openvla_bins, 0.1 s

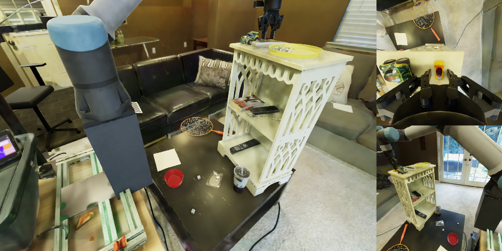R 405 -454 849, 8 88 48, 93 -24 29, 44. Camera 907, -3 -81 -58

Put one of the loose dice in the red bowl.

127 125 126 128 128 128 132
